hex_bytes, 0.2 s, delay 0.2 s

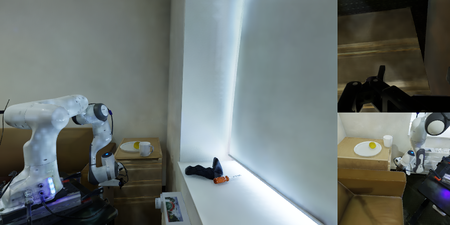R -408 735 1197, 1 93 37, -100 0 3, 83. Camera 852, 0 12 99, 100 0 0

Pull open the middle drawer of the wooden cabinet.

7FD7FF7FC800800800002
